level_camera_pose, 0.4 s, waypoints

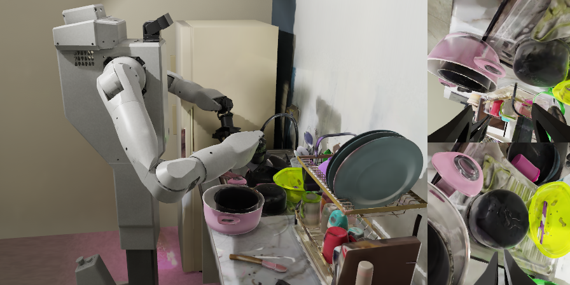R 178 699 1603, 10 78 62, 74 -48 47, 6. L 80 690 1826, 15 77 -62, 80 27 53, 57. Base. Head 0 62. Camera 906, 0 34 94, 100 0 0
R544675651510578562574452547006 L520672707515577438580527553057 B500500500 E500500

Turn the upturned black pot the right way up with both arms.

R545674651510577562573452548006 L520673706515577438580527553059 B520500496
